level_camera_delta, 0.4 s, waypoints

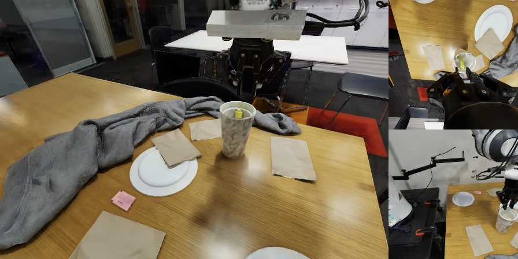R 113 197 405, 4 100 9, -92 0 39, 30. Camera 396, -3 60 80, 100 5 0

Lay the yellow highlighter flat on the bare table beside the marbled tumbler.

R484554505501500500501
